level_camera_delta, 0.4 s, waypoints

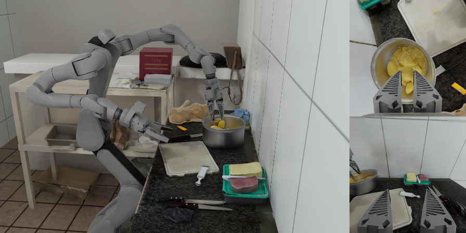R -30 641 1504, 92 36 -13, -13 -3 -99, 119. L 248 696 1879, 19 98 -7, -93 20 31, 42. Camera 847, 0 34 94, 100 0 0

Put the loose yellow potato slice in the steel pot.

L504530500500500500496
